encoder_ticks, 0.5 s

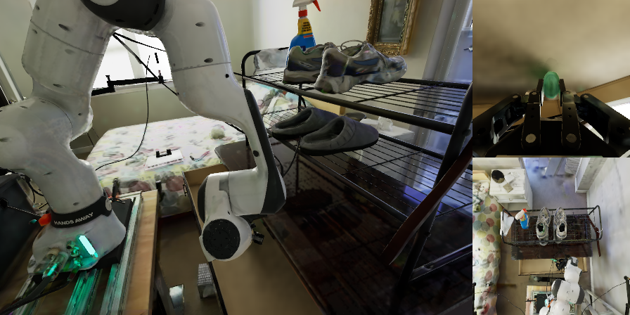R joints -11 37 -11 -138 89 126 25, 403 -13 -89, 28 69 -67, -80 55 23, 24. Camera 280 -556 444, 20 88 -44, 96 -26 -9
1918,2468,1928,476,3060,3486,2330,24

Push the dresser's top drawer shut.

1917,2480,1930,476,3086,3484,2311,42
